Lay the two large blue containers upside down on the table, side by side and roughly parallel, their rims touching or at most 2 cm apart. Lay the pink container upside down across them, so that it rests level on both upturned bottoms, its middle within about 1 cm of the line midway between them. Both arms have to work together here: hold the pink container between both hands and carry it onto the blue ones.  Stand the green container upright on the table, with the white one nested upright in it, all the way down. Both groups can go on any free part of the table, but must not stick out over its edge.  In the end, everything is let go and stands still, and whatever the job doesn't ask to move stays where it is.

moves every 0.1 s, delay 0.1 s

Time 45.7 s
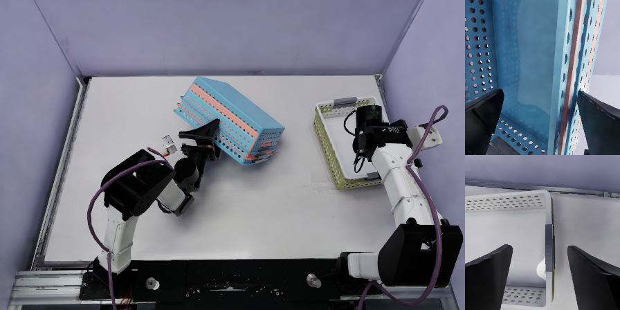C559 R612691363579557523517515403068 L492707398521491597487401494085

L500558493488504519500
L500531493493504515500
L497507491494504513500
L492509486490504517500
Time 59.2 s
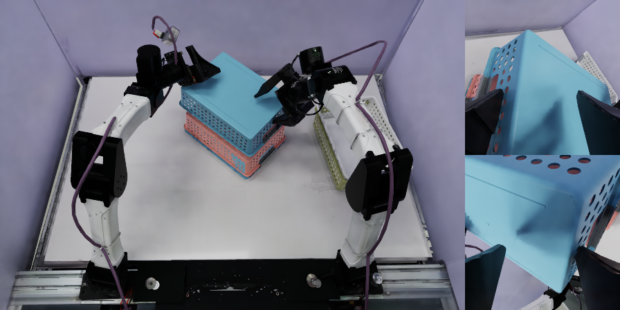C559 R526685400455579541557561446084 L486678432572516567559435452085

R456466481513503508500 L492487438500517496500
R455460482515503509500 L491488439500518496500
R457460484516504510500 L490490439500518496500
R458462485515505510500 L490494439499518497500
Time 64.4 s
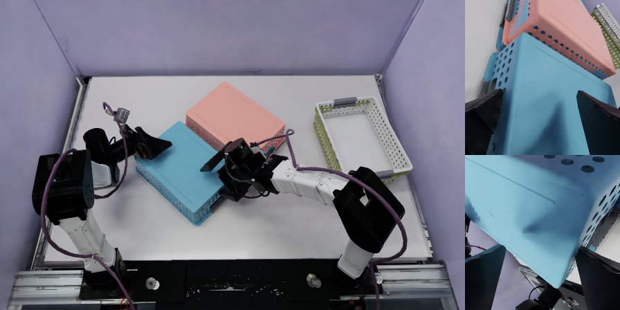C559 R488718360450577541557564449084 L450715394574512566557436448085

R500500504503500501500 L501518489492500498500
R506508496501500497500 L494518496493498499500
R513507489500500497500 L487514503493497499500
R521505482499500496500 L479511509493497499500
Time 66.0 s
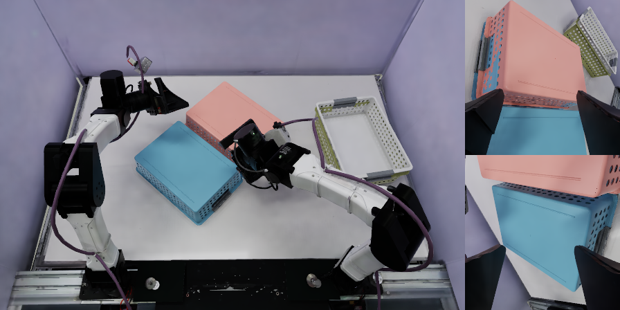C559 R503696371477569568555567451084 L467694416582525551552431450085

R531495506507514484500 L513508534496500509500
R533498508508515482500 L511508531496500508500
R535500511510517481500 L501509523497498507500
R536502513510518480500 L493510515498497506500
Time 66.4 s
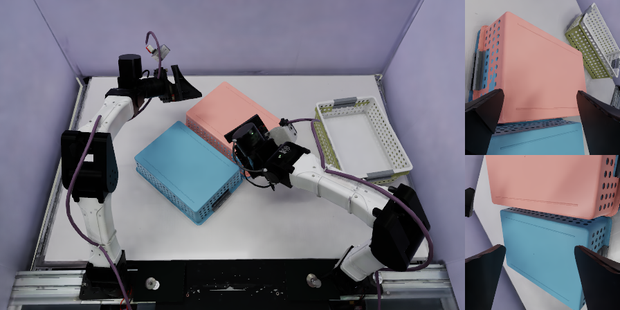C559 R508694375489564576554568451084 L475693424584530546552431449085

R536505514510519479500 L487510508500496505500
R534505514510518480500 L485506509502496505500
R527502509508514484500 L485504511503496504500
R523498507508512486500 L485503511504496504500
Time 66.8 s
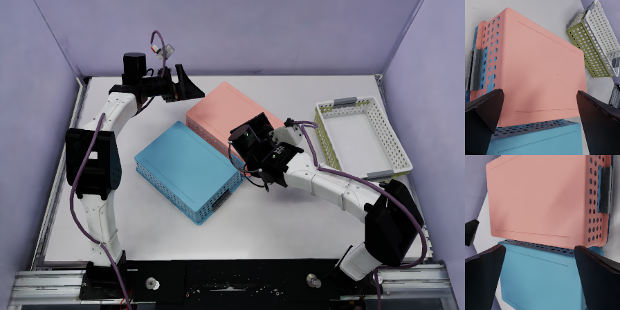C559 R516695381512555583555566449084 L476695424583533544553431452085

R521498505507511487500 L487502510504496503500
R520500504506510487500 L490501508503497502500
R518502503504509487500 L491500506502497501500
R516502501503507488500 L493499505
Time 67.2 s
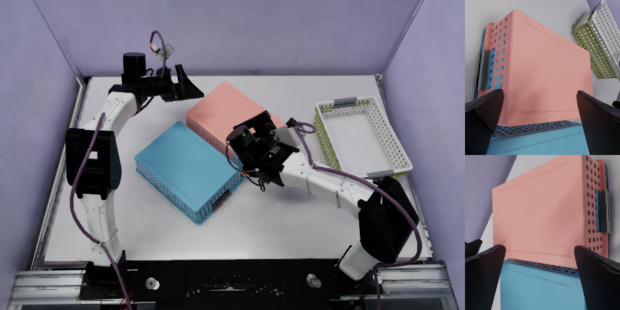C559 R520694385522547585554567449084 L474696426581535547557433452085

R516501500503507488500 L497499503
R516500500503507489500 L500498501
R516501500503507488500 L502498500
R515503499501506489500 L502498500
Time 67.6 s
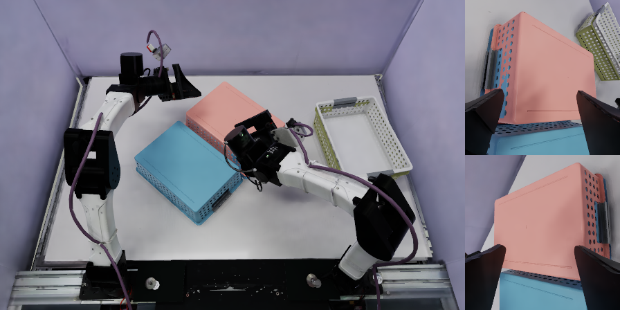C559 R521693387528542586554568450084 L473696426580535548558434452085

R513503498500505490500 L502498500
R512503496499504491500 L502499499
R511502495498503491500 L502500499
R510502494498502492500 L502500499
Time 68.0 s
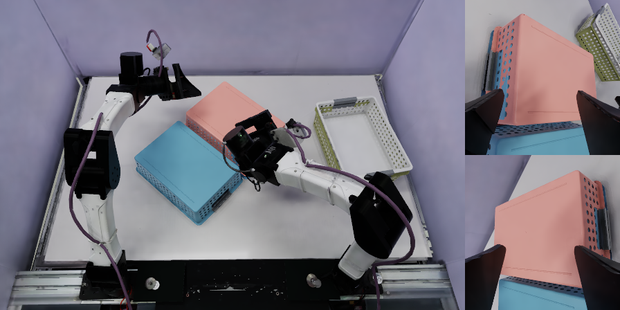C559 R522694387531540586554568450084 L473696427580534549557434451085

R510503494498502492500 L502500498
R509503494498502492500 L502501498
R509503494497502492500 L502501498
R508505494497501493500 L501501498
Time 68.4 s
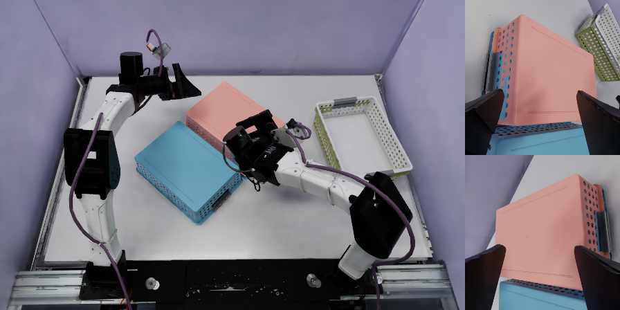C559 R523693388533538586554567450084 L473696427580534549557434451085

R506505494496500494500
R504505494497499496500
R502505495497499497500
R500503497
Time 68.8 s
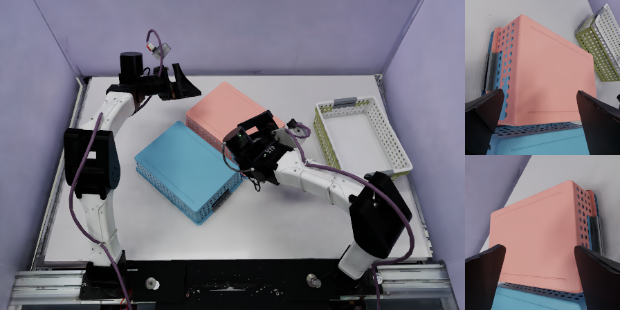C559 R525694387535539585556564448084 L473696427580534549557434451085

R500502498
hold
hold
hold
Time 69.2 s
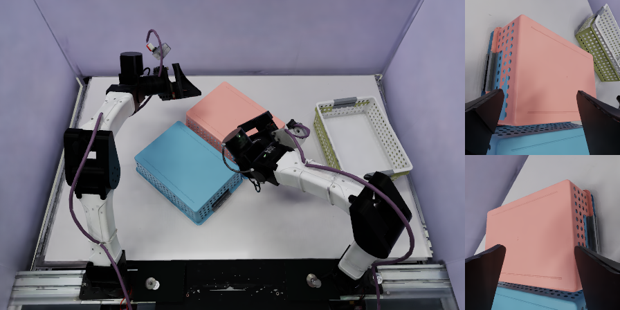C559 R525694386535539585557563447084 L473696427580534549557434451085

R503506505 L507503505
R506512511 L514506511
R510522518501499501500 L524510520500500501500
R511530522 L531511526
R510530523 L530507525503500501500
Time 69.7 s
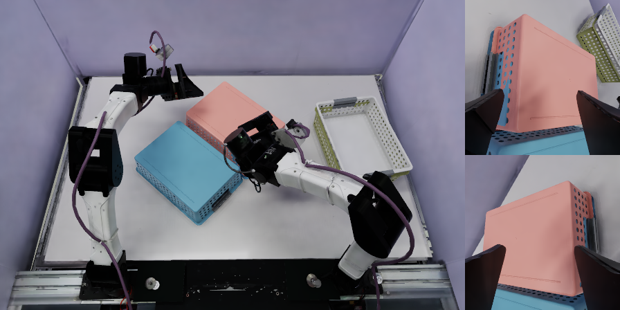C559 R527698388536538585559562448084 L477700430581535547557433452085

R502527520500498503500 L523508517503499501500
R496522515501497504500 L513509512503498501500
R494520512501497504500 L508509510503497501500
R496520510500498504500 L506509509503497501500
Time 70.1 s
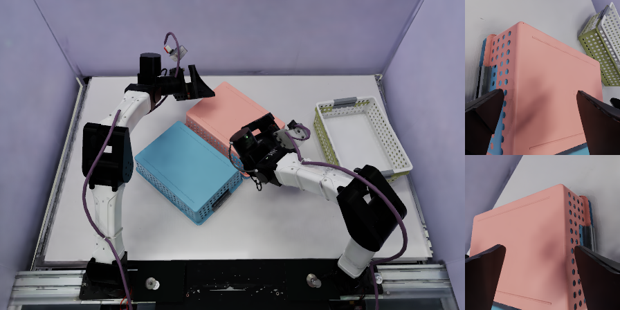C559 R528704392536538585560561448084 L483704433582535546556433451085

R498517509500499504500 L507511507502498501500
R499516508500499504500 L507514504
R500515506500499503500 L506516502
R500516506500499503500 L504517501
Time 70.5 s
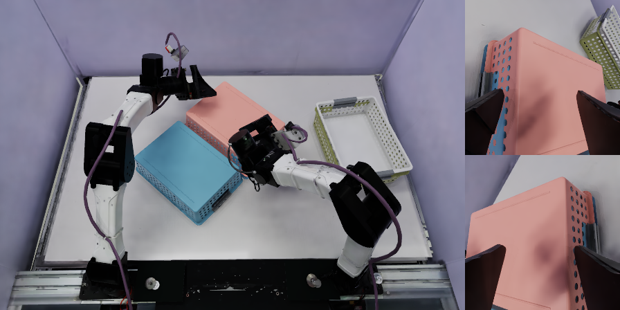C559 R527707394534538586559562449084 L485705434582533547556434450085

R500516506 L504516501
R500515505 L504514502
R501512505 L504512503
R502510504 L503510503
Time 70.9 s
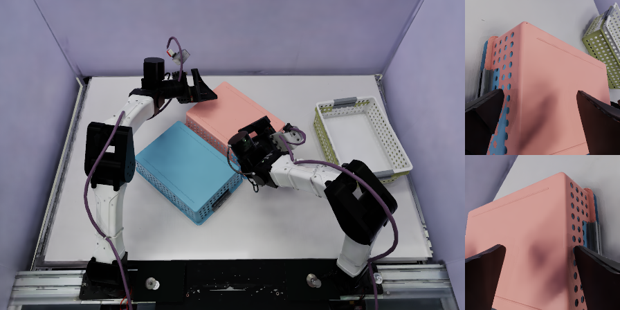C559 R526709394534538586559562449084 L485707433582533547556434450085

R503509503 L503508503
R503509503 L502507502
R503509503 L502507502
R503508503 L502508502
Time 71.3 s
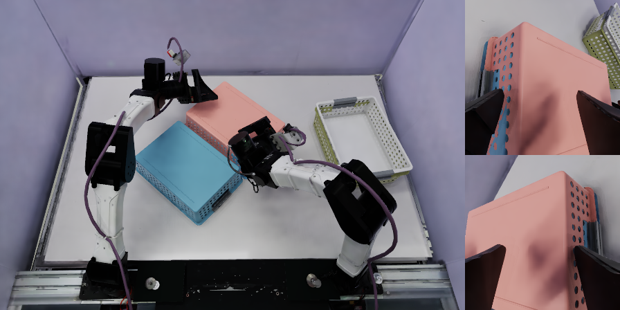C559 R526711395534538586559563449084 L485708433581533548556434450085

R501505502 L502507502
R499502500 L501505501
L500503501
hold
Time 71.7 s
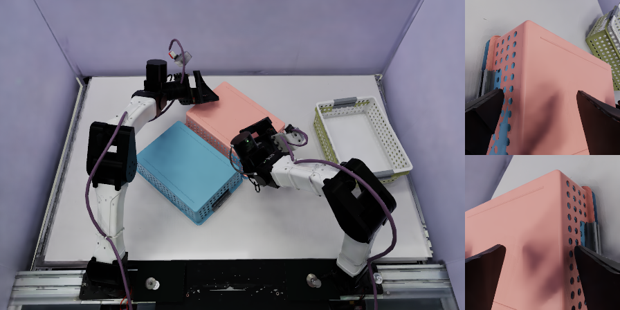C559 R527712395533539586558563449084 L486710434580535548558435451085

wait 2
R494497504501500501500 L505497495
R488494509501500503500 L512495489500502499500
R478487514504499507500 L520493481498505497500
R470477519507498511500 L528485474498508496500
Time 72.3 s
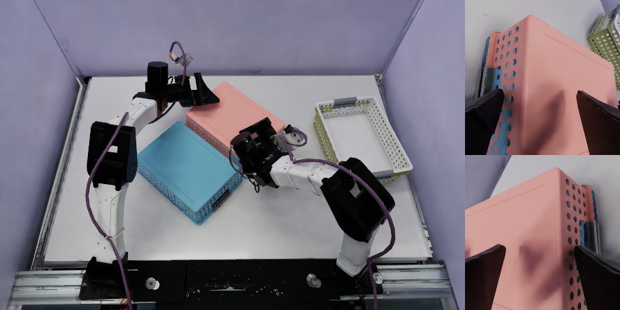C559 R526713396533540586559562448084 L487713433580535548558434452085

R470473517508497513500 L528481472498509495500
R470471517509497515500 L530481468496511495500
R472468515509497516500 L531478468494511495500
R473465514509497516500 L531475468493512494500
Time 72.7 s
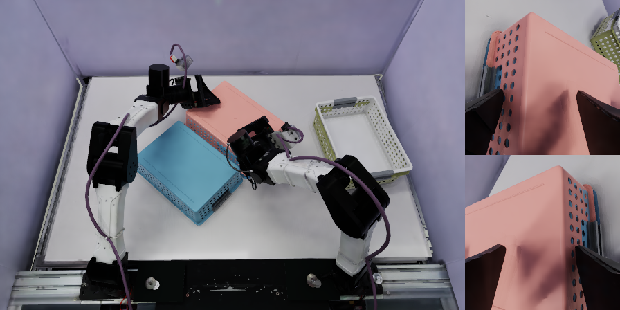C559 R526714397534540585560561448084 L487713433579534551559436451085

R475457512509497515500 L530468467493512495500
R477450511508497515500 L530461466492512495500
R478437510508497514500 L529448466491512495500
R479424509509497515500 L529434467492512494500
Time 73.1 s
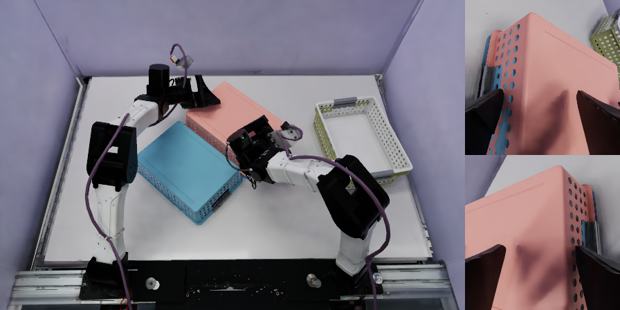C559 R526713396535542584562557446084 L487713432579537549560435454085

R479426510511498516500 L529436468494512494500
R479435510512498517500 L529443468496512494500
R479436510511497516500 L528440468496511494500
R478431510510496516500 L528435469496511494500
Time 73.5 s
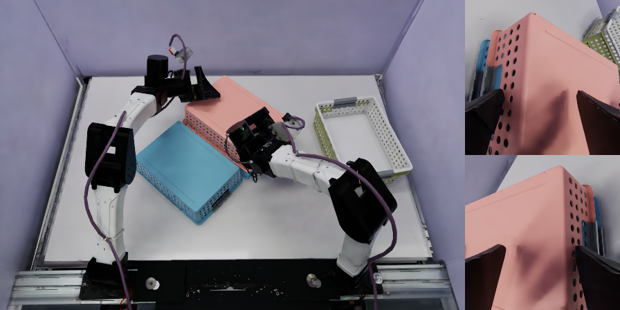C559 R526705396534542584561558446084 L487705432579537549560434454085

R477433511510496516500 L528438470497511493500
R474423512512493518500 L524429471500508493500
R476434510512493518500 L524442469499508493500
R473429511512490518500 L521436470500506493500
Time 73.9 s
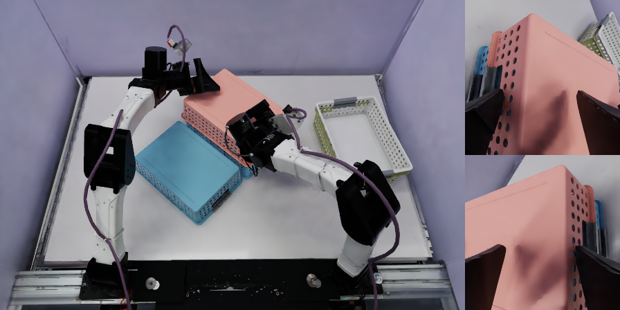C559 R525696397532543584563557447084 L487696433578537551561435455085

R471434510513487518500 L518441468501503493500
R469438510513484518500 L514445465502500493500
R469442509514482518500 L511451462502499492500
R467446509515481519500 L510456463503498492500
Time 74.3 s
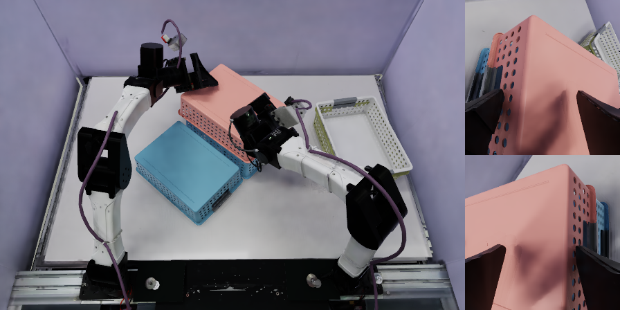C559 R524690397525544586567557452084 L484690431573536558565436459085

R465452507515477519500 L507464460502495492500
R463455505514473518500 L503470456501492492500
R460455504513469518500 L499471452501489492500
R459451503514468518500 L499467454503487492500
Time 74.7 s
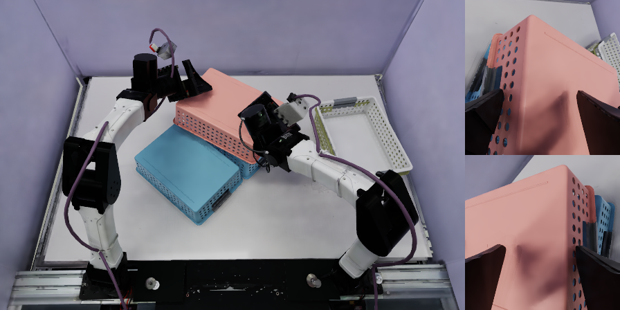C559 R524691397513545588572557460084 L479690424564537567570436469085

R457450502514467517500 L500464457505486492500
R456451499514466516500 L501465459505485492500
R454454499512465515500 L502467460506485492500
R452456498512464515500 L503469461506484492500
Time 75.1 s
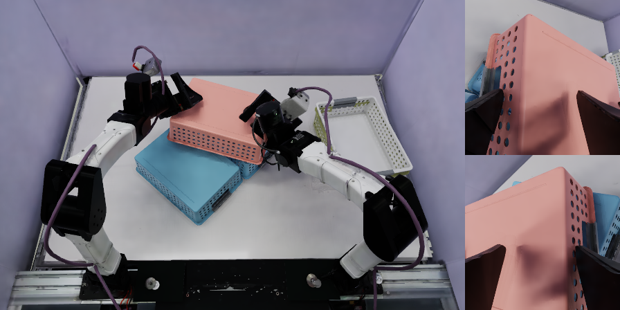C559 R521691397491546588578558477084 L470689411545538580576436488085

R450455498512463515500 L503471463506483492500
R449454497512463515500 L503471465506483492500
R449457496511462514500 L503473467506482492500
R449461496510462514500 L502475469506482492500
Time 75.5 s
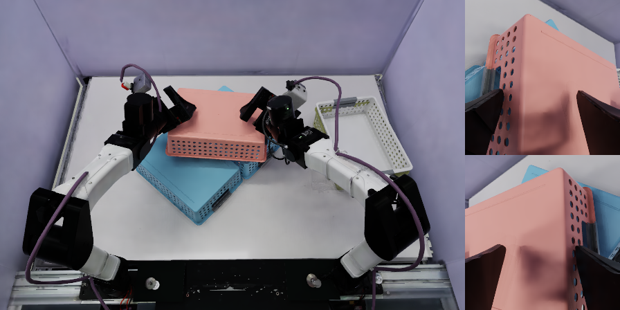C559 R518690399472546584580560494084 L466689400525538589578437504085

R449464496508461513500 L503477470506481491500
R449463496508461513500 L504479472506480491500
R450461496508461513500 L505482474506479490500
R451462493507461513500 L506485475506479490500
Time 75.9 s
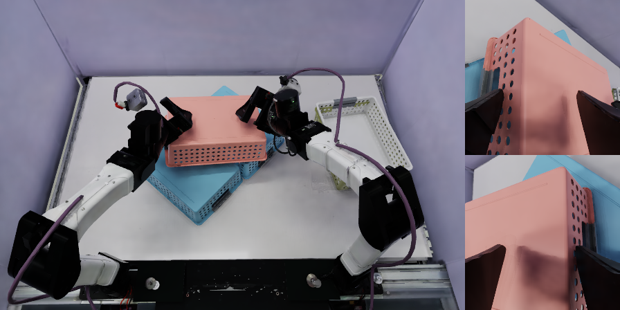C559 R515693401454548575579561510084 L464687392504535594576438520085

R452465492506460513500 L509486478505479489500
R453468489504460513500 L512486481505478488500
R454471487503459512500 L513489482505478488500
R455474483501460512500 L513490483505478488500
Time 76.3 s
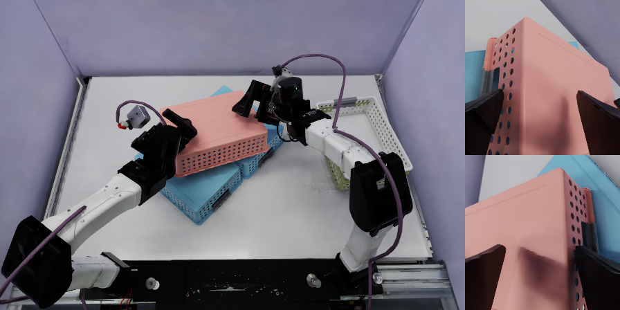C559 R512693407438546564574562527084 L464689384483534592570438536085

R459474478501465511500 L512487491506484488500
R462477476499468511500 L512482494507484487500
R464478475498470510500 L513478497508485487500
R466479478497471510500 L516477497508486487500
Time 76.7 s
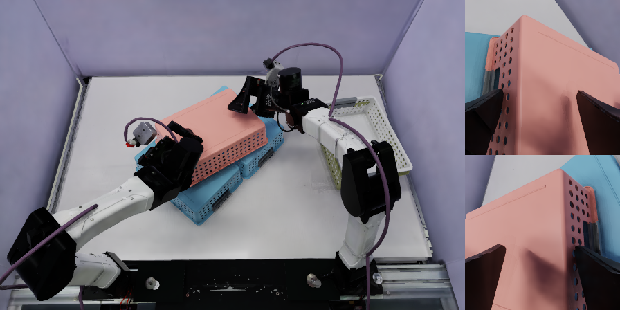C559 R508693409427544553567563540084 L464693379469535588564439547085

R469480476497475509500 L516477499508490487500
R471480473496478509500 L516478501508494487500
R471479472496480509500 L517477504508496487500
R472478476496481509500 L520476506508497487500
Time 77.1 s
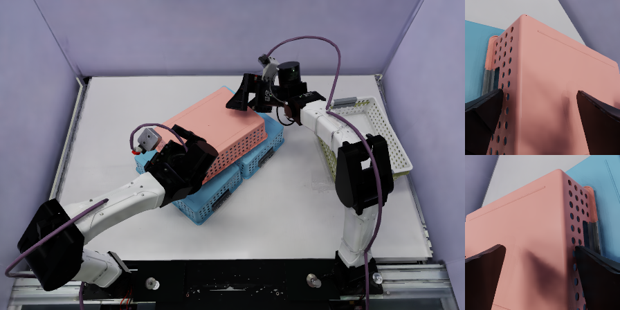C559 R506693411423543546563563546084 L466694377462535585559438552085

R472479478496482509500 L523476507508497487500
R473479477496483509500 L524475507508498487500
R473480474495483509500 L521475507508499488500
R473480471495483509500 L517474507508499488500
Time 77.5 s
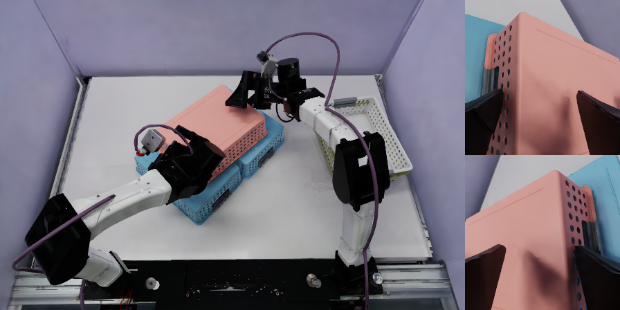C559 R506693413422543545562562548084 L468695377460536584558439554085

R473479470495483509500 L515474508509499488500
R474480469494484509500 L515474508509499488500
R474480470495484509500 L515474509509500488500
R475480470494485509500 L515474509509500488500
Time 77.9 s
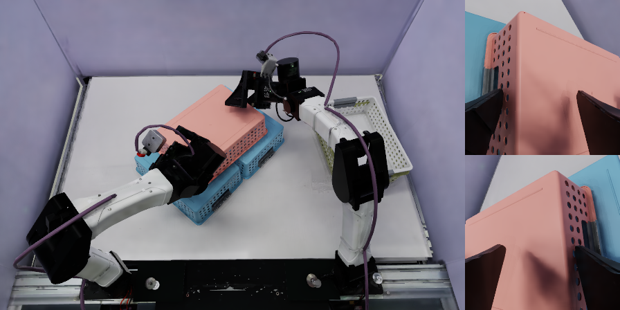C559 R505693413421542544561562549084 L468695376459536584557438554085

R474480470494485509500 L515474509509500488500
R474480470494485509500 L515474509509500488500
R474480470494485509500 L515474509509500488500
R475480470494485509500 L515474509509500488500
R475480470494485509500 L515474509509500489500
R474481470494485509500 L515474509509500488500
R474483469495485509500 L514475508509500489500
R473486468495485509500 L513477507509500489500
R473489468494485509500 L513479506509500489500
R472493467494485509500 L512482505509500489500
R473494467494485508500 L512483506509500489500
R473496467494485508500 L512484506509500489500
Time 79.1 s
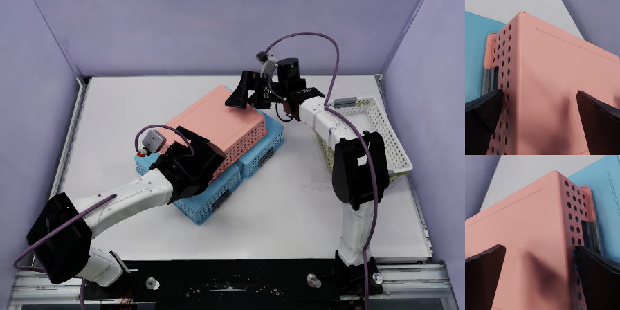C559 R505694413421542544561562549084 L468695376459536584557439554085

R475494471495486508500 L509485505508499490500
R478494475496488507500 L507486504507499492500
R484493484497491506500 L500488500506498496500
R490494493499494504500 L494490497504498499500
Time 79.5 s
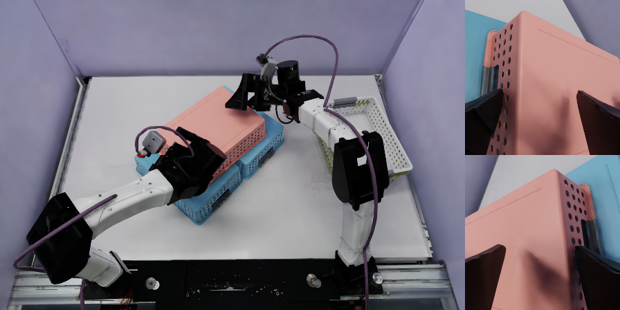C559 R506695413421543544561562549084 L468696376459536584557439554085

R498490500499495504500 L486487490504498500500
R505487507500495504500 L479484484503498501500
R507472509500495504500 L477470483503498501500
R508456509501496503500 L479458485502498502500
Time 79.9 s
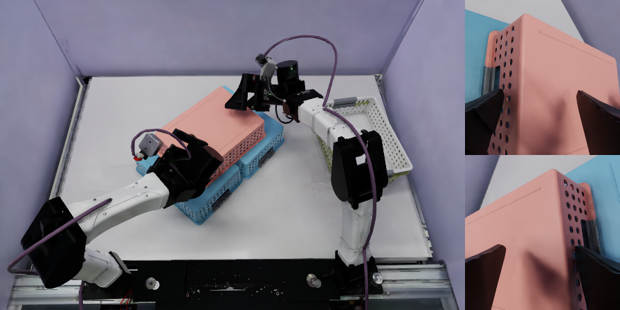C559 R505696413420542542559564549084 L467694374460535585556436553085

R518445498502503502500 L484454482500504504500
R526443485502508502500 L490451479500509505500
R535449473500513502500 L494451474500515505500
R541443470501517502500 L497453473499519506500
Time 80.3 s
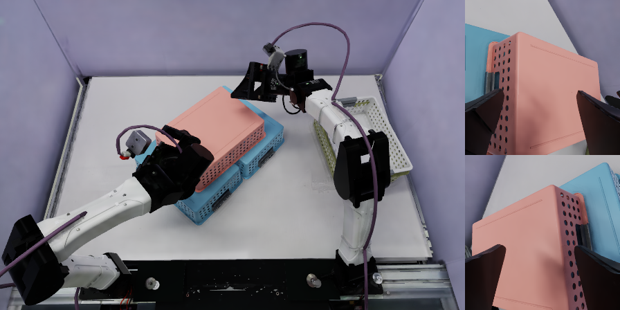C559 R511687415421542545561564547084 L464682370465534587556433548085

R537443477502517502500 L499461477498518507500
R531450482503515502500 L500469481497516507500
R519468488501510502500 L500482487496511507500
R510486491498506502500 L499491491496507507500
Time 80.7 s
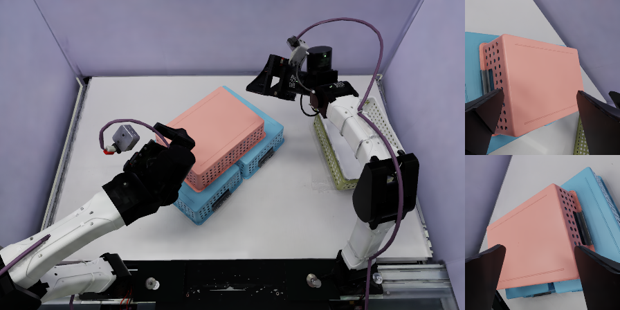C559 R522672408429540558567563539084 L465670364479532593563432537085

R505493494497504502500 L497495494497504506500
R503493495498502502500 L496495495498503505500
R502490495 L496494495499502504500
R502489495 L496494496499501503500
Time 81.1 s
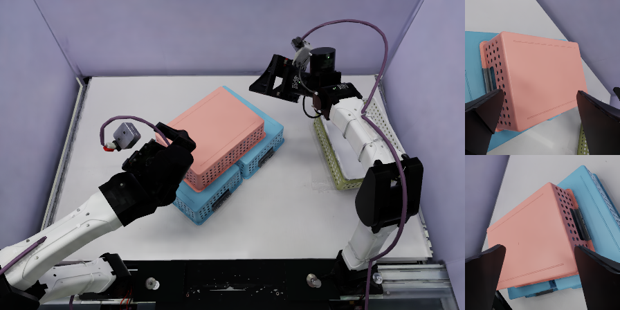C559 R523673408431541559568564536084 L465671363481533592566435537085

R502489496 L496493496
R501489496 L497493498
R501490497 L498497498
R500493498
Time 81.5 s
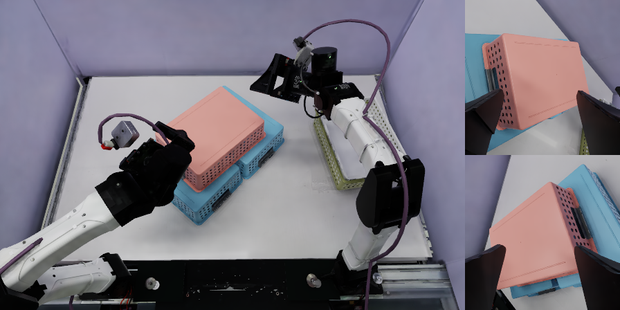C559 R523671407431540560568565535084 L464669362481533592568436537085

R499497499
hold
hold
hold
